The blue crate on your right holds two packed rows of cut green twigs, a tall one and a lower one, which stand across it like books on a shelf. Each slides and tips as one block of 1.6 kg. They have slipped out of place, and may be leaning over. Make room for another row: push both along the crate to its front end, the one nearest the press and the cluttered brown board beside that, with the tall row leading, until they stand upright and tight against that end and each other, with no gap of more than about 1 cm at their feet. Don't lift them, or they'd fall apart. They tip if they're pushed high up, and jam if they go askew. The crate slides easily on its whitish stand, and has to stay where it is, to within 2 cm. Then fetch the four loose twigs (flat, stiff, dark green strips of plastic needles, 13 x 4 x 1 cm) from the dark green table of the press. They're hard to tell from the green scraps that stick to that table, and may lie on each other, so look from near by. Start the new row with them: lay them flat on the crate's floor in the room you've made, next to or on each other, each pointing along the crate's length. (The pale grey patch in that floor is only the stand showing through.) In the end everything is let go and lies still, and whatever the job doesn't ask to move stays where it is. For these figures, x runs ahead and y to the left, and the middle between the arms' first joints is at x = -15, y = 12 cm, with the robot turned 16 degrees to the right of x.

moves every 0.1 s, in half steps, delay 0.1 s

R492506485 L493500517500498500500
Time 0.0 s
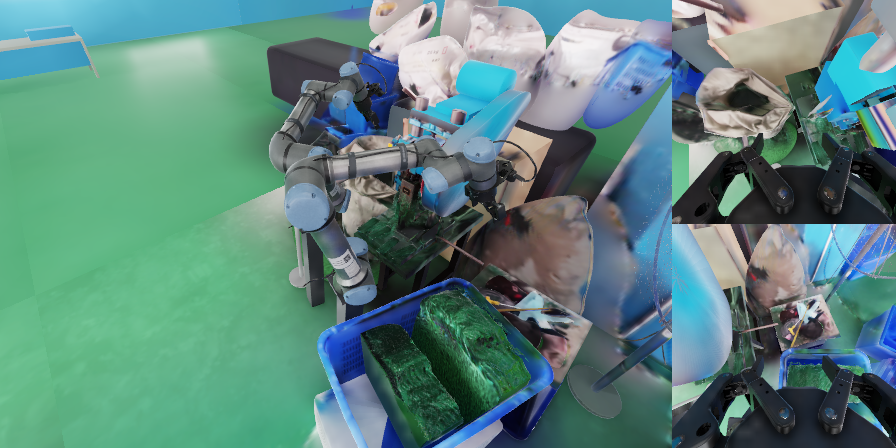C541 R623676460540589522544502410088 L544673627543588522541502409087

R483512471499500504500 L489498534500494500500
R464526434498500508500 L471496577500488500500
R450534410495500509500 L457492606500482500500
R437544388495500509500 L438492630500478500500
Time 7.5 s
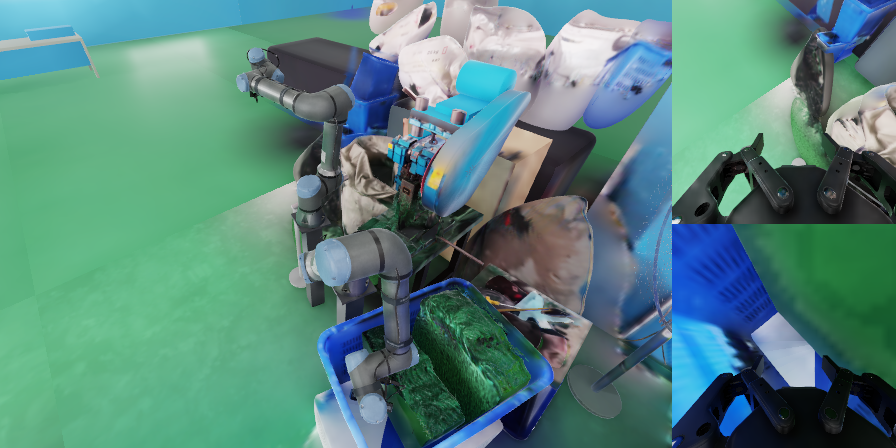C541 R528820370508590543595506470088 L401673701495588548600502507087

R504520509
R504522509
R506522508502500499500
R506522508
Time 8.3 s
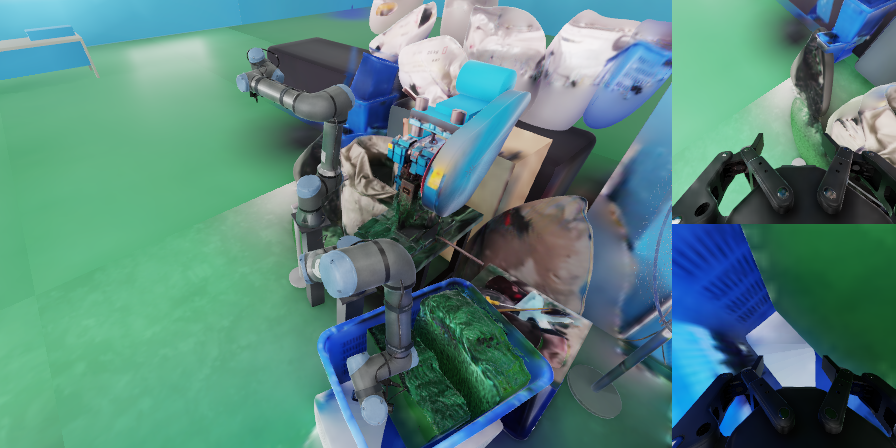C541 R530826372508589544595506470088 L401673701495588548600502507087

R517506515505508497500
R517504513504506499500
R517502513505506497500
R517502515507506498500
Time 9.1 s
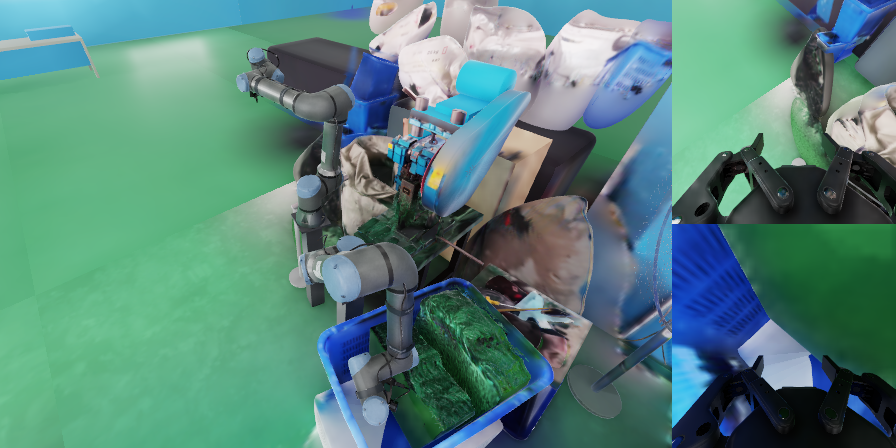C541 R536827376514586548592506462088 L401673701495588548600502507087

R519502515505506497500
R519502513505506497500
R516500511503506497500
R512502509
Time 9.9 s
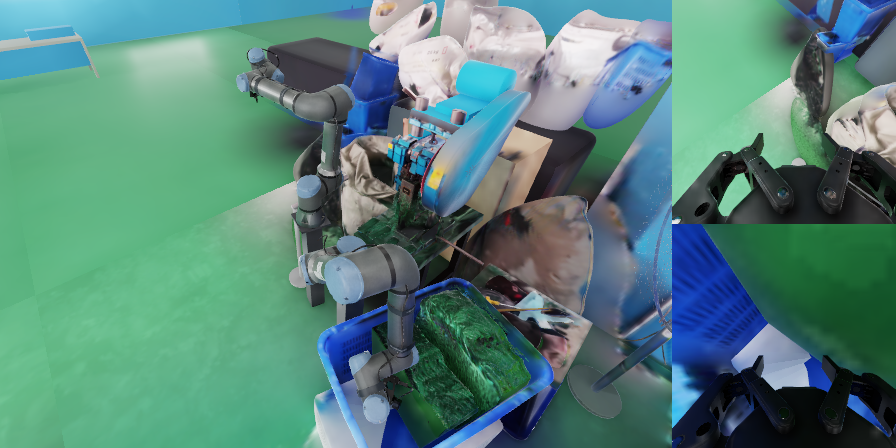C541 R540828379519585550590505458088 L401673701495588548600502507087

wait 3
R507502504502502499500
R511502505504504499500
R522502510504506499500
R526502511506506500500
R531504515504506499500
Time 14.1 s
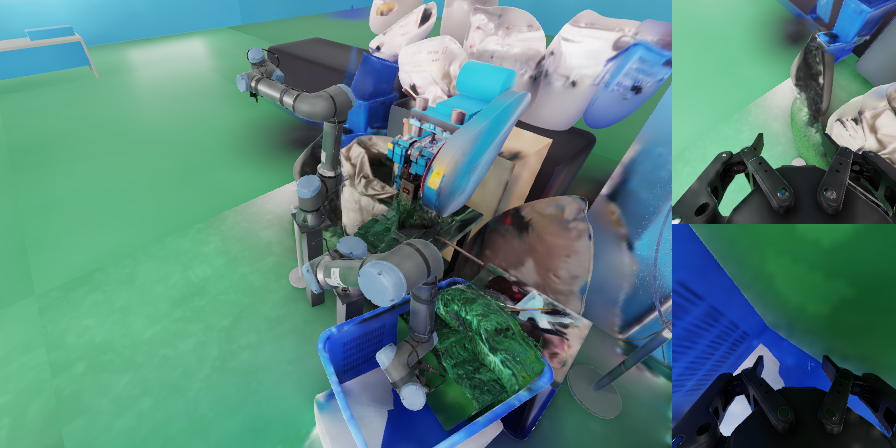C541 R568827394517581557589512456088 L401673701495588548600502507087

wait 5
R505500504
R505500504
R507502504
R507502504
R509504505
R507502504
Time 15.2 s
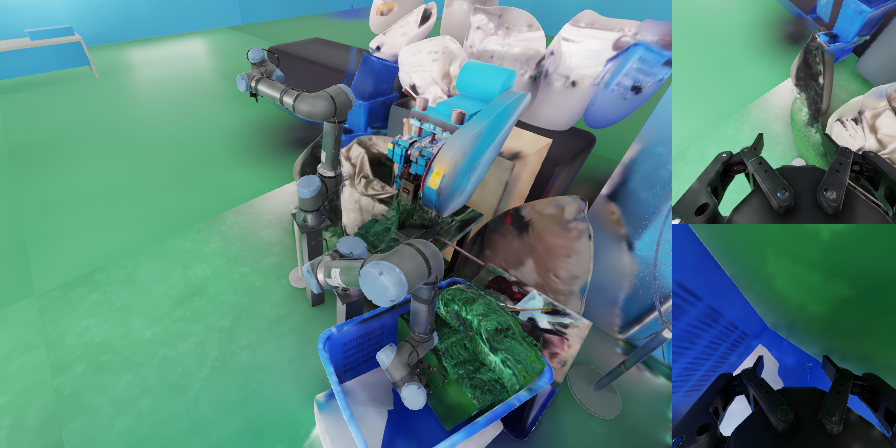C541 R569827394517581556589512456088 L401673701495588548600502507087

R507504504
R507502504
R509504506
R509502505
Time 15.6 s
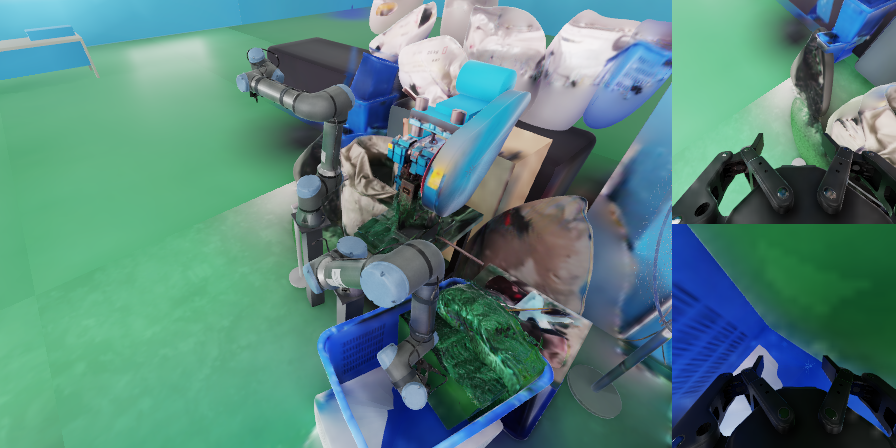C541 R569827394517581557589512456088 L401673701495588548600502507087

R509504505
R507502504
R507502504
R509500505
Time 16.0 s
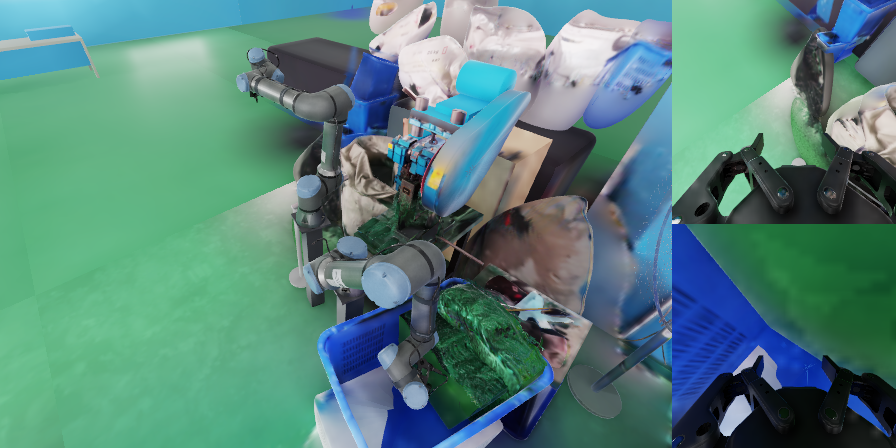C541 R570828395517581557589512456088 L401673701495588548600502507087

R507500504
R507500504
R507500504
R509500505
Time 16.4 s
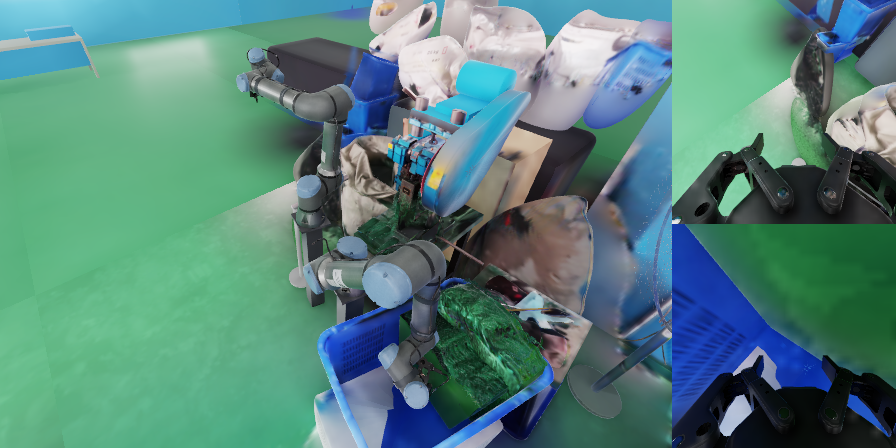C541 R571828395517581557589512456088 L401673701495588548600502507087

R509500505
R500500500
R500500500
R498500499
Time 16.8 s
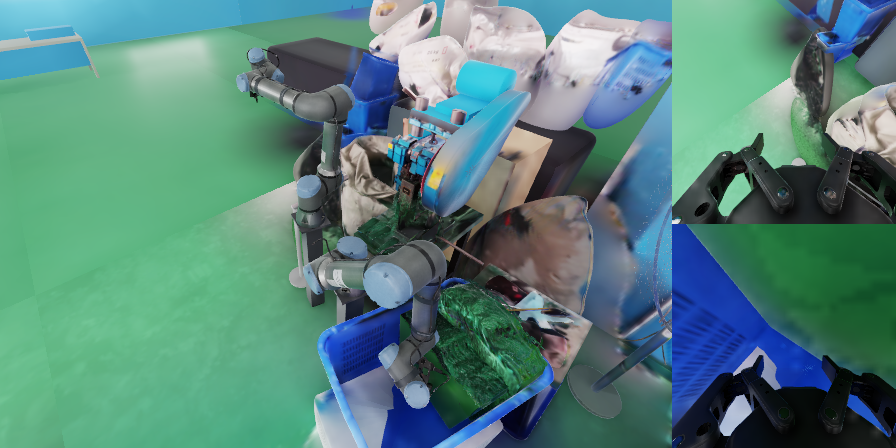C541 R571828395517581557589512456087 L401673701495588548600502507087

hold
hold
R490492497499500502500
R479486492
R458454488497502503500
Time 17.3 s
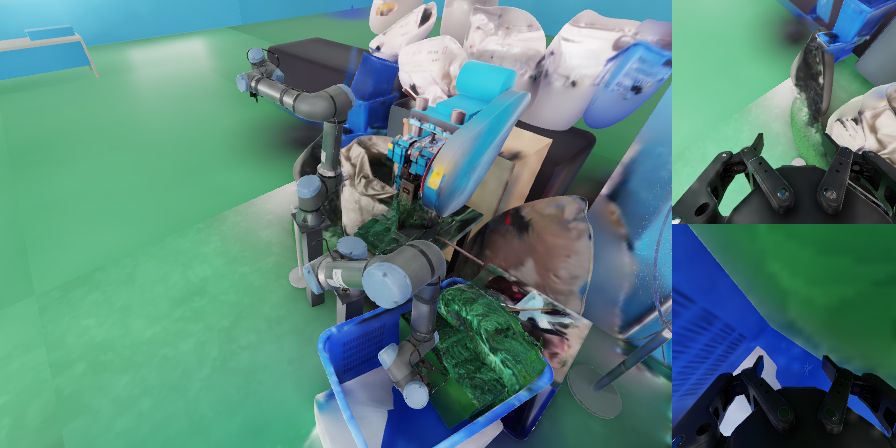C541 R569827395516581556589513456088 L401673701495588548600502507087

R443430487495504503500
R439394496492508508496
R445378504489510509500
R457362520486512513490
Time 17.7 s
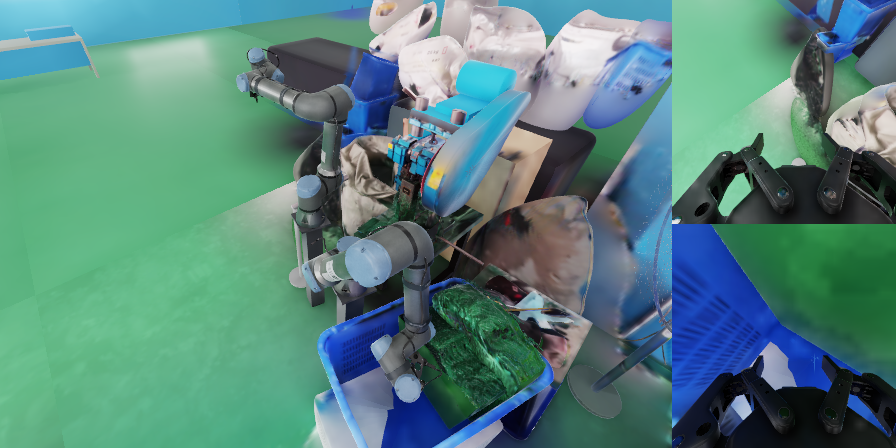C541 R561814393516583553587514453086 L401673701495588548600502507087

R464360527484512512494
R474362541482512514489
R479364546482512514495
R490370561479512515490
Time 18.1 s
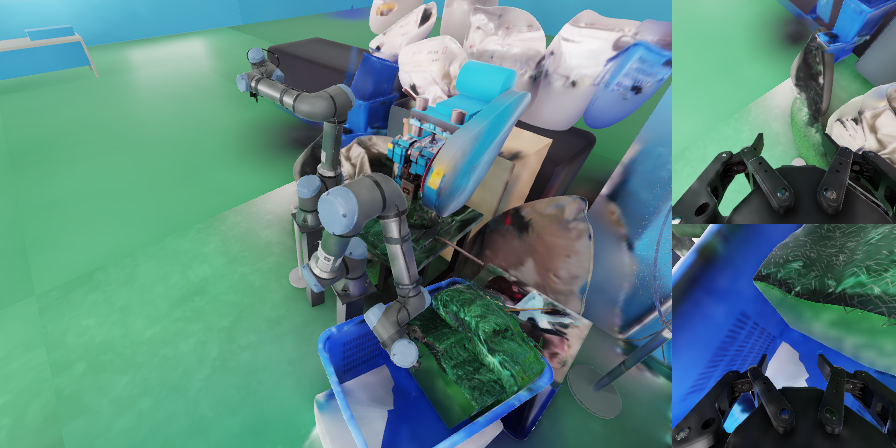C541 R554788399512589543582516445075 L401673701495588548600502507087

R495374571479512515495
R506392593477512515495
R512406607477512515500
R519436619475512514500
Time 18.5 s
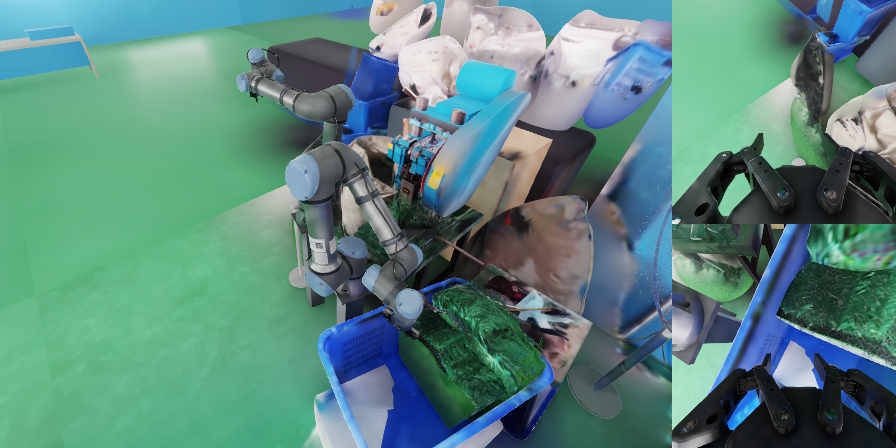C541 R554766413506595530576515436067 L401673701495588548600502507087

R522452624476510512500
R523476622479510509500
R522484616481508507500
R518498609482508505500
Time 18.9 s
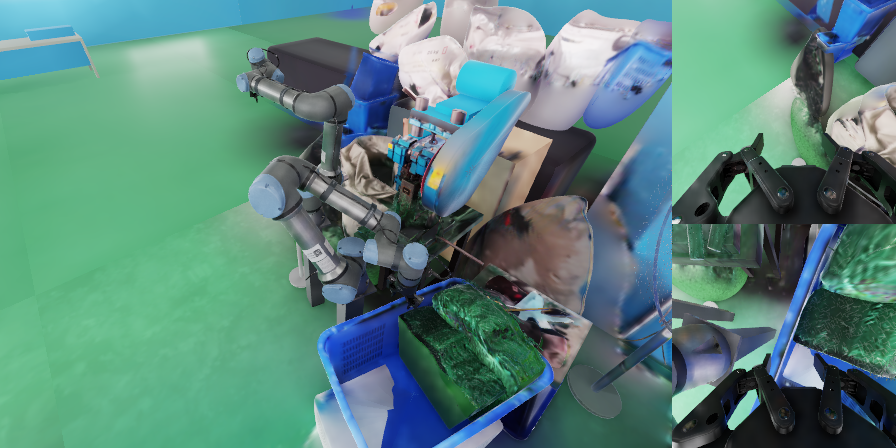C541 R558758435501599516570511430067 L401673701495588548600502507087

R517502606482506504500
R513508603485506500500
R512508603485506500500
R506512599486506498500
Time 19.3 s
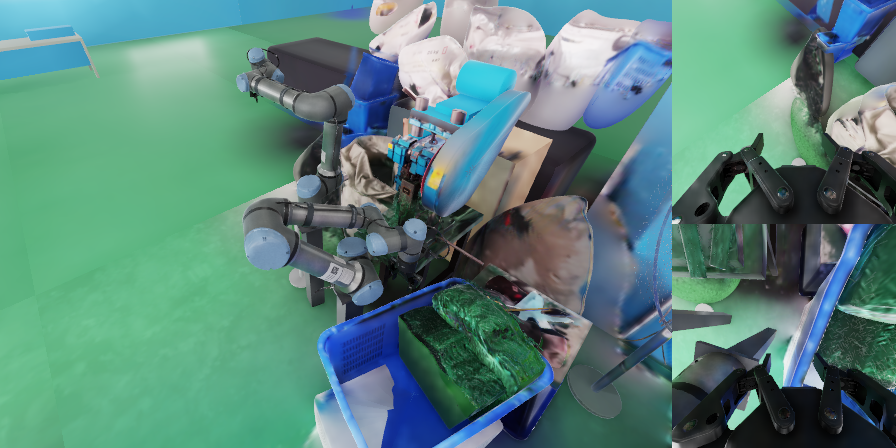C541 R561758454500600506567505426067 L401673701495588548600502507087

R504514599486506496500
R499518601488506492500
R498520605486508490500
R497526617487510486500
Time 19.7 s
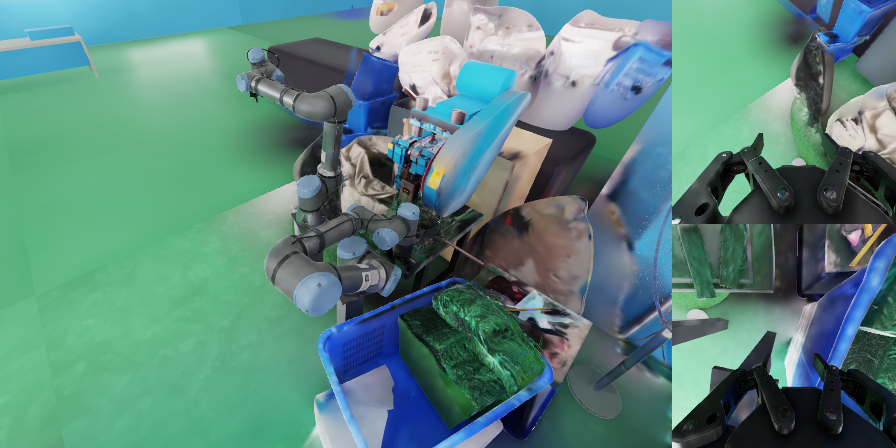C541 R562761473503600497564496423067 L401673701495588548600502507087

R497530626487510486500
R503540635492512485500
R511546636496514484500
R531550624508516488500
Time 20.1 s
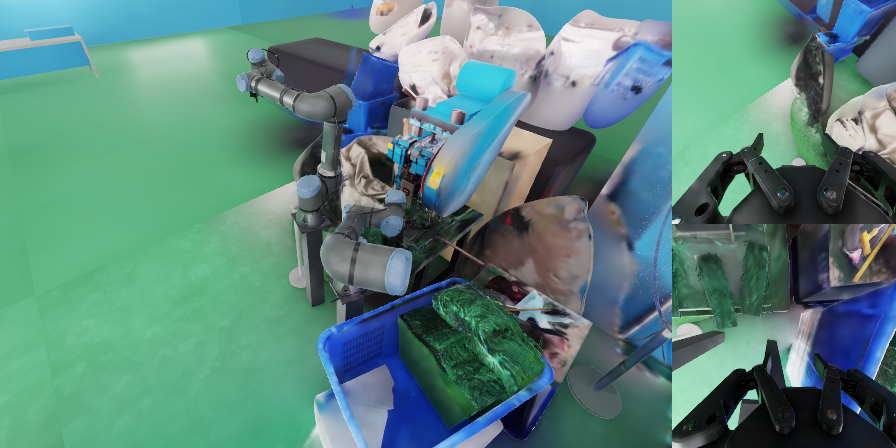C541 R562766496511599490558486420067 L401673701495588548600502507087

R544552612515516492500
R555546587522514496500
R554542575524512496500
R544532551521510498500
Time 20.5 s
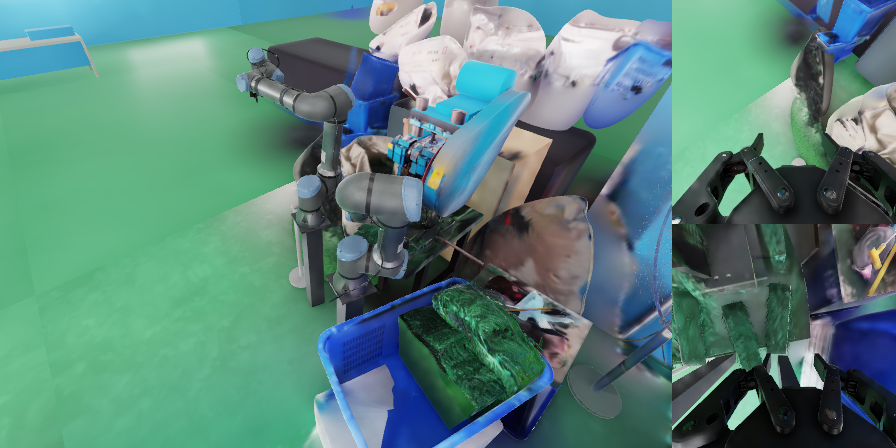C541 R572776517516599501548493413067 L401673701495588548600502507087

R533528538518508496500
R521518522511506497500
R513512514509502498500
R505506504
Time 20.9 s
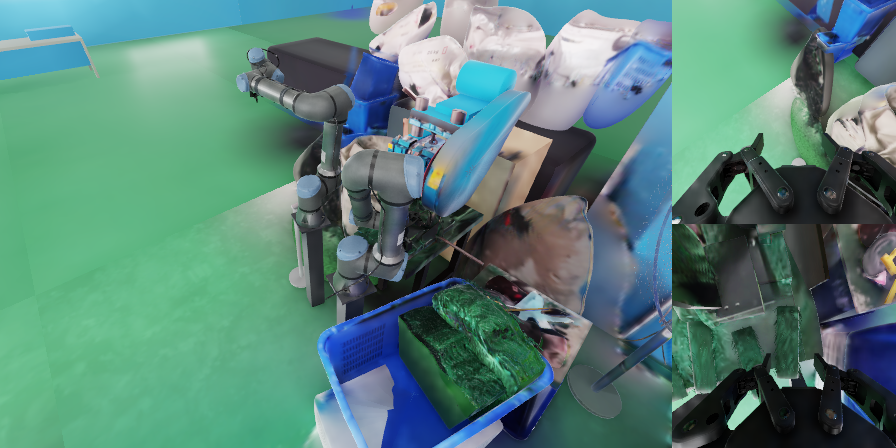C541 R576779523518598509545500410067 L401673701495588548600502507087

hold
hold
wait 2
R503506503
R509510506500502500500
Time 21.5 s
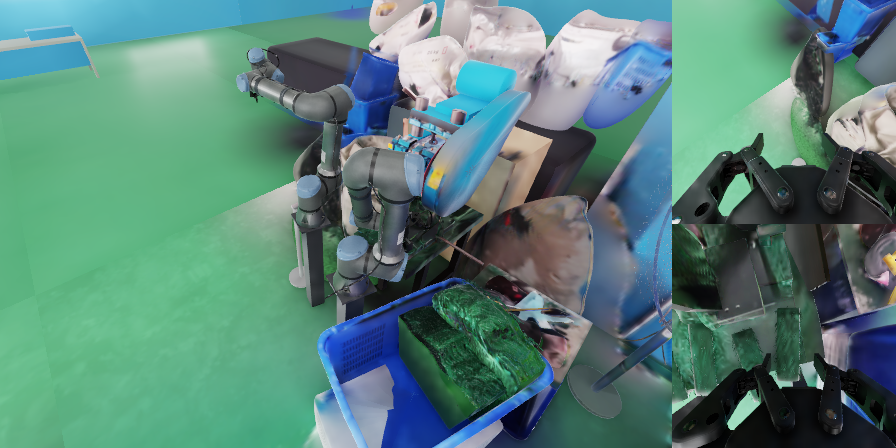C541 R577780523518598510545501411067 L401673701495588548600502507087

R512514509
R511512511500504500500
R511512511
R511512511
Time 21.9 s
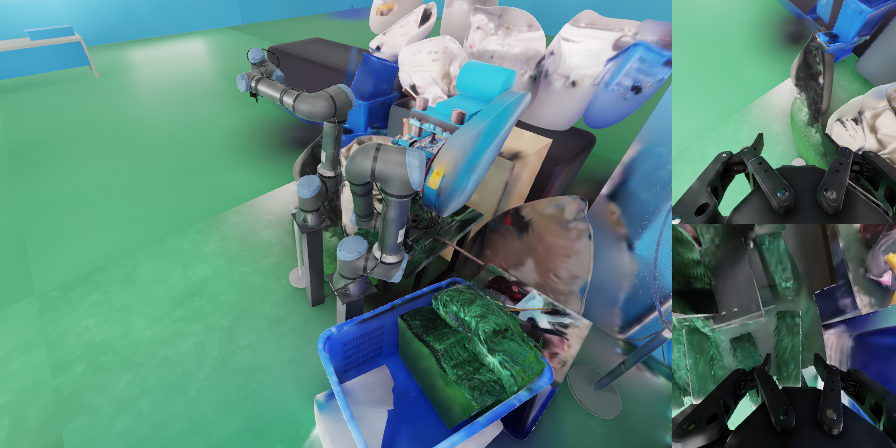C541 R578782525518598509543501410067 L401673701495588548600502507087

R512512509
R511514511500502500500
R508512508
R506512508
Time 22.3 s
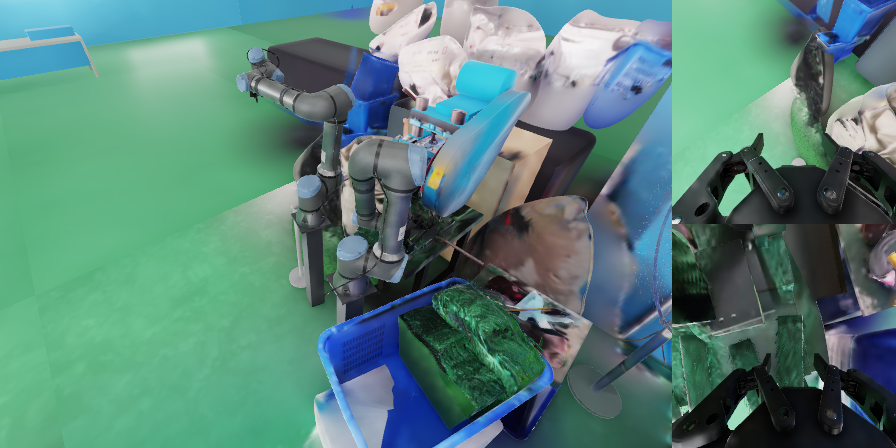C541 R580785526518598509543501410067 L401673701495588548600502507087

R503510503
R501512502
R500510500
R500512500
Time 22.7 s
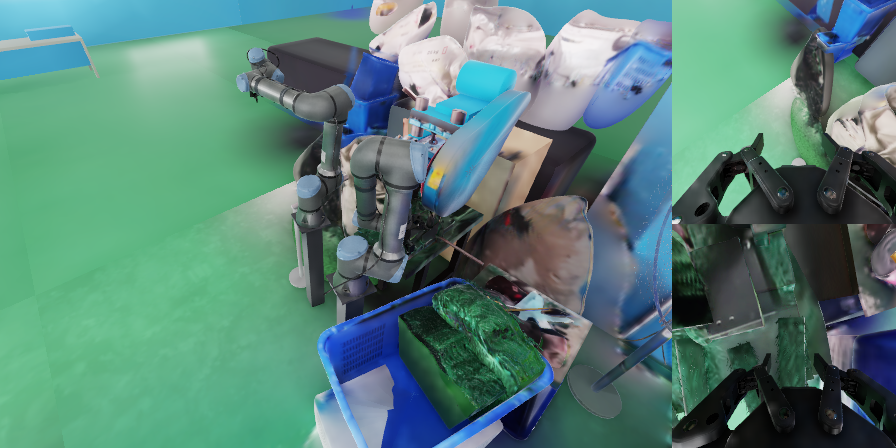C541 R581787527518598509542501409067 L401673701495588548600502507087

R500508500
R500506500
hold
hold
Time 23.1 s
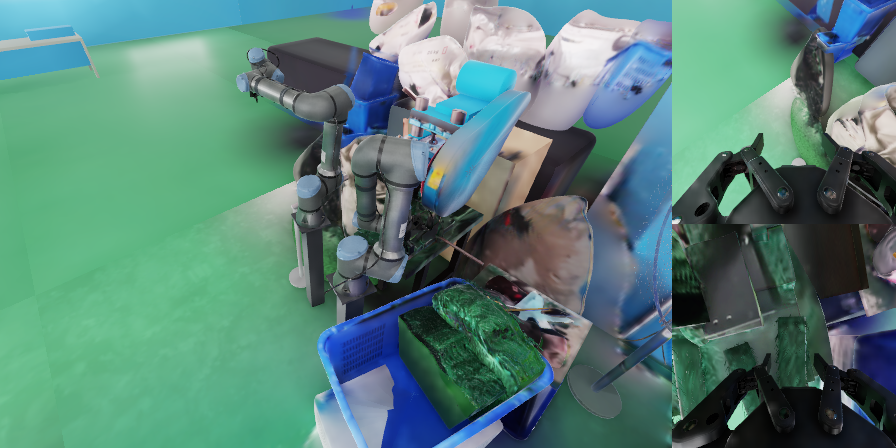C541 R581788527518598509542501409067 L401673701495588548600502507087

hold
hold
R500500500500500500460
R500500500500500500460
R500500500500500500460
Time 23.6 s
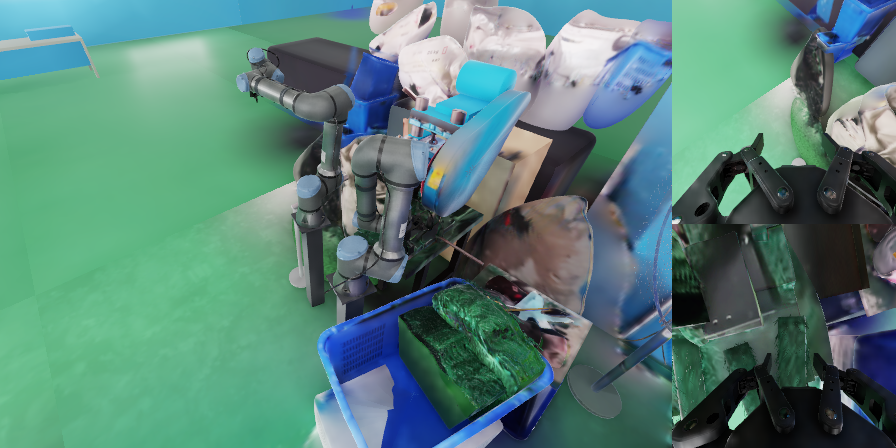C541 R581788527518598509542501409057 L401673701495588548600502507087

R500500500500500500460
R498500499500500500462
R500500500500500500463
R500500500500500500463
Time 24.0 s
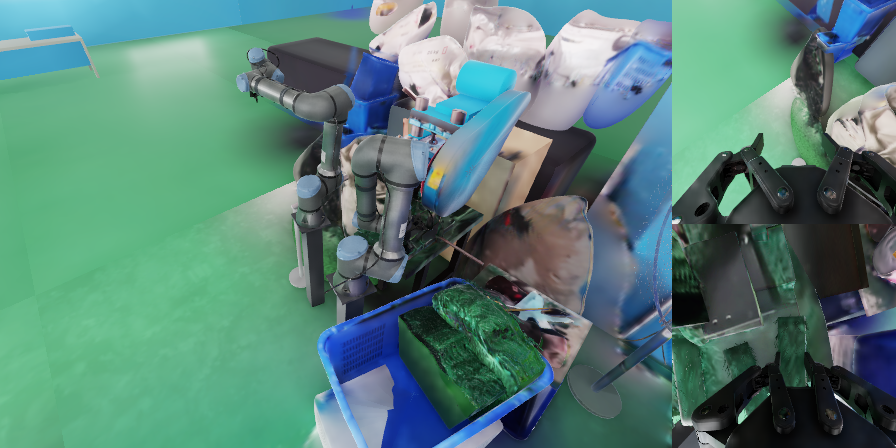C541 R581788526518598509542501409038 L401673701495588548600502507087

R500500500
hold
hold
hold
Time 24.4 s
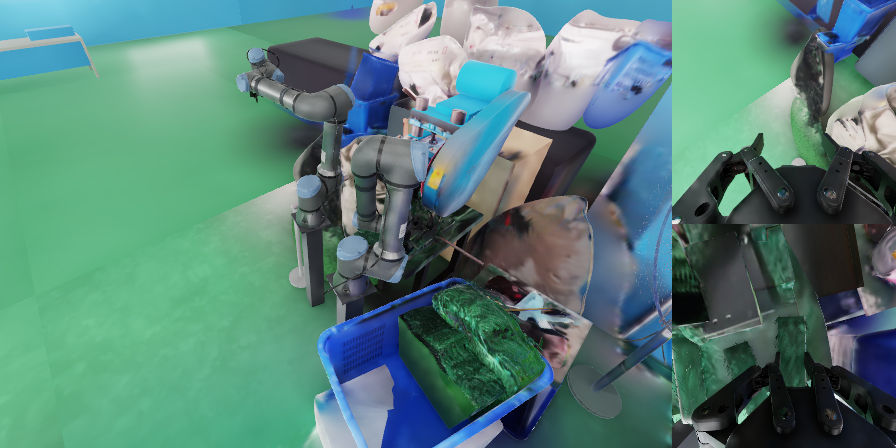C541 R581788526518598509542501409038 L401673701495588548600502507087

hold
R496486501
R490470499
R459444491494496500490
R432430482489492503490
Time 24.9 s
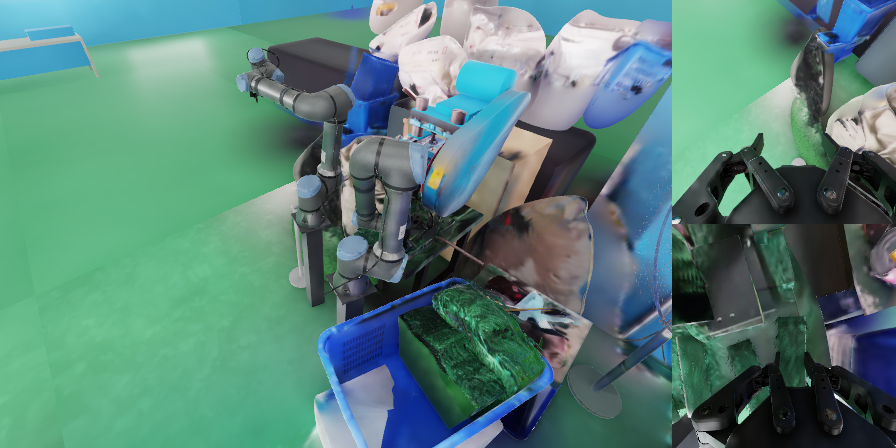C541 R579784526518598509542500409038 L401673701495588548600502507087

R409428463484488504490
R405438445484488506490
R422448413483488508490
R443450389485490508490
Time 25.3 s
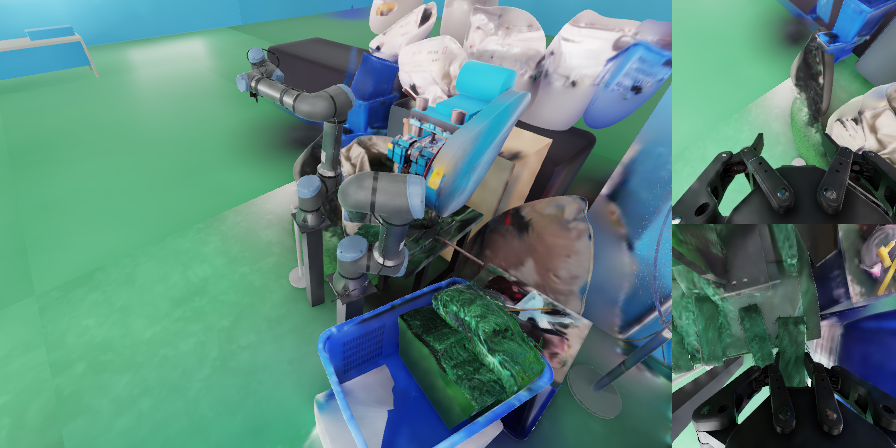C541 R564773518515599500549493413038 L401673701495588548600502507087

R475454369489494509490
R491456365493496511490
R511458360499498512490
R515456361503498511490
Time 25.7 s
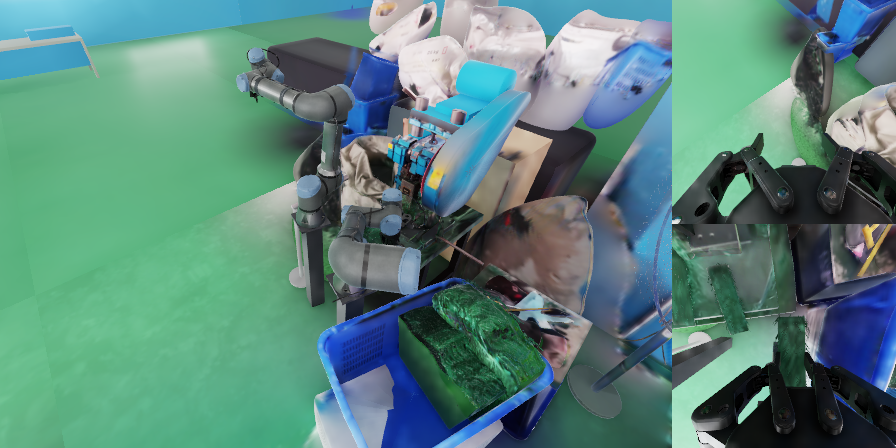C541 R559765495509599493553490416038 L401673701495588548600502507087

R515460359506500508490
R511462360507500504490
R502470362508500500490
R495474364509500496490
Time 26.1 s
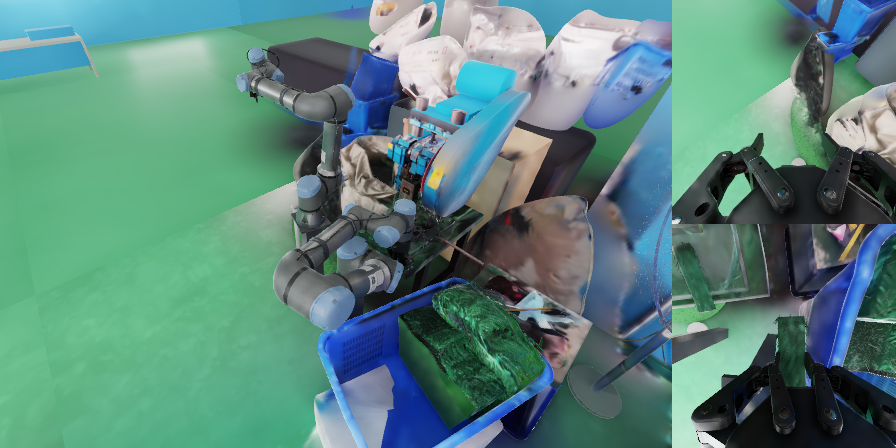C541 R561758469504600497554495416038 L401673701495588548600502507087

R487482372508502494490
R485486378508502492490
R481496385506502491490
R479502387507502489490
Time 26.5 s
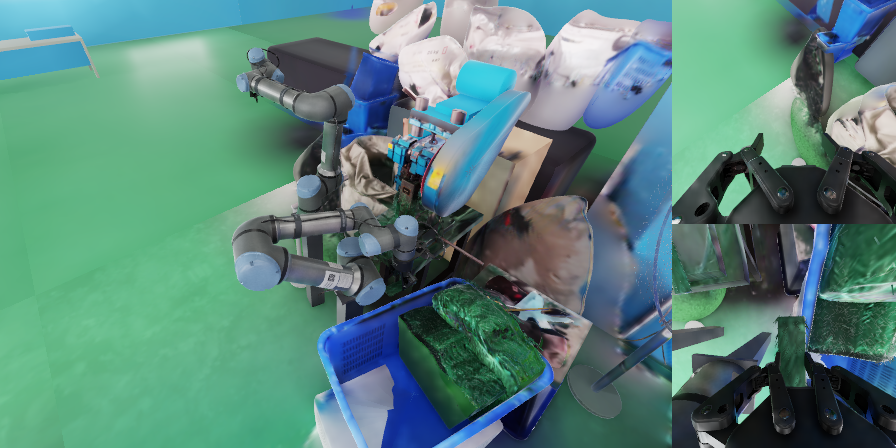C541 R559755446508600502553498415038 L401673701495588548600502507087

R475512385508502488490
R474518383510504486490
R472532374510504486490
R471538370511504484490
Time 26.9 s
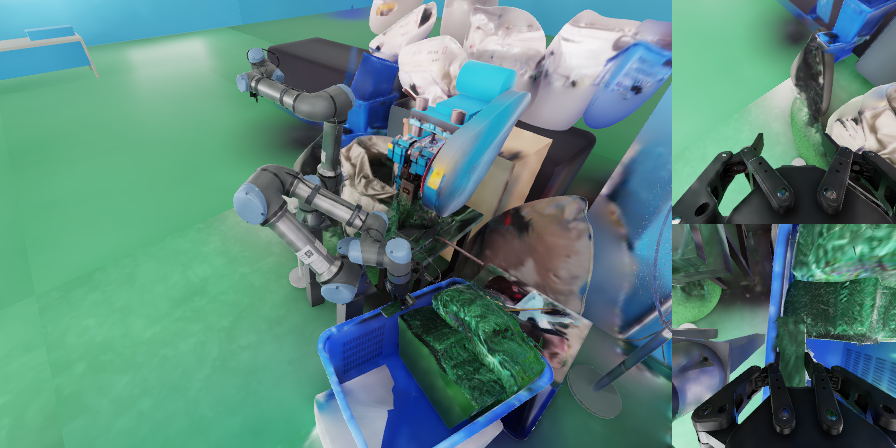C541 R554758422517598508551498414038 L401673701495588548600502507087

R472554368511504484490
R474562368511504482490
R478576376509504484490
R479582380508504486490
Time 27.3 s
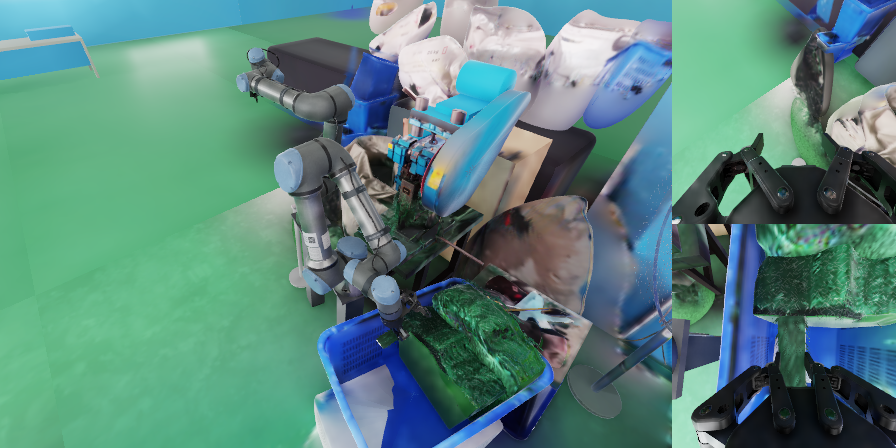C541 R549769398527595514549499413038 L401673701495588548600502507087

R482592390508506488490
R486598392508506488490
R489608402508506488490
R492614407505504489490
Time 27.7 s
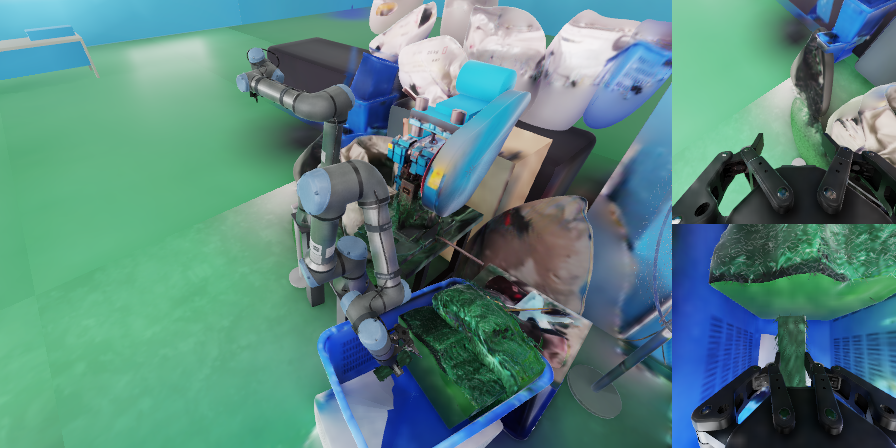C541 R547786379535592517545499411038 L401673701495588548600502507087

R500622417504504495490
R506626425500504500490
R521632439497504510490
R528636450493504517490
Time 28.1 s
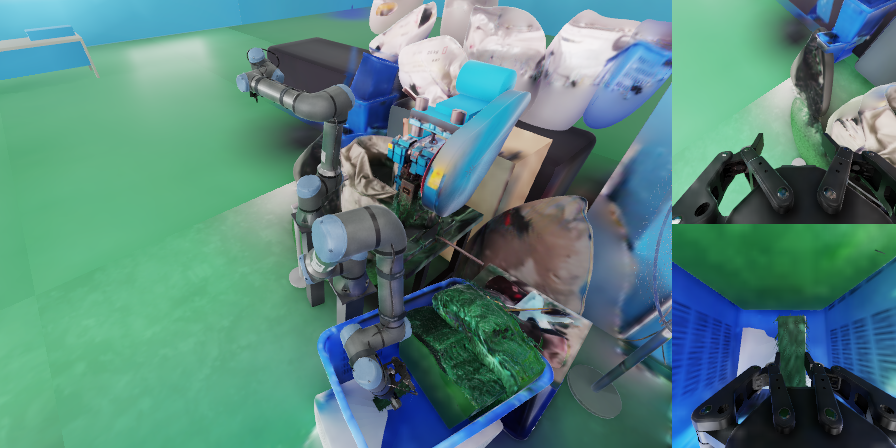C541 R547809365536592517543499410038 L401673701495588548600502507087

R539638465492502523490
R541640472490502522490
R536634483493502519490
R528626489494502515490
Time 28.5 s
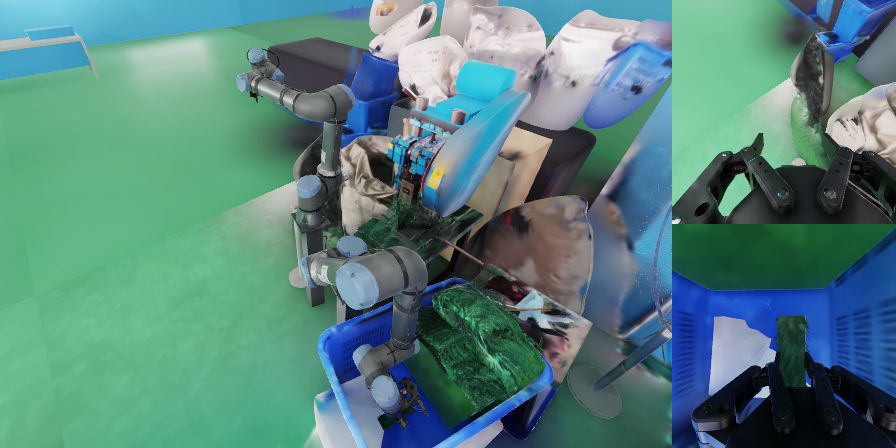C541 R553831360525596512542500409038 L401673701495588548600502507087

R516602494495500509490
R511586497496500505490
R505556497
R504538499
